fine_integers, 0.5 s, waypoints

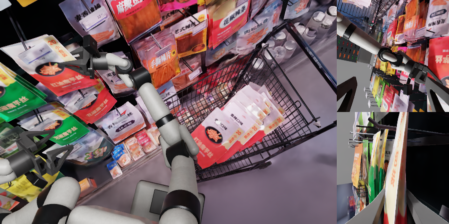R 458 277 1309, -28 92 28, 96 29 0, 22. L 209 202 1305, 74 -44 -52, 38 90 -22, 90. Camera 116 -202 1954, 32 17 -93, 19 -98 -11
45845,27682,130916,-8175,-11015,-10837,2239,20853,20195,130543,2965,21288,-4748,8963

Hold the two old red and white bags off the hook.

44589,26530,131018,-8333,-10921,-10712,1542,20861,20201,130537,2968,21282,-4735,8939
